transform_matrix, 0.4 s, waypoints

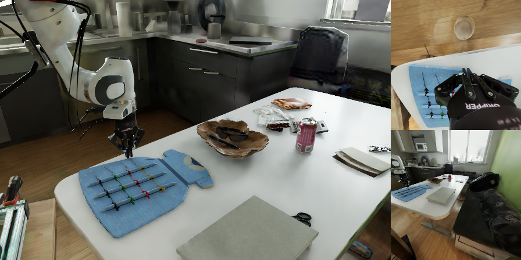R 385 448 23, 0 0 -100, 98 22 0, 10. Camera 277 -510 572, 32 84 -44, 93 -36 0
matrix: -0.221 0.975 -0.003 0.385 0.975 0.221 -0.005 0.448 -0.004 -0.004 -1.000 0.023; gripper: 0.010

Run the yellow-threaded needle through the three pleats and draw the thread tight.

matrix: -0.220 0.975 -0.003 0.383 0.975 0.220 -0.004 0.432 -0.003 -0.004 -1.000 0.098; gripper: 0.020
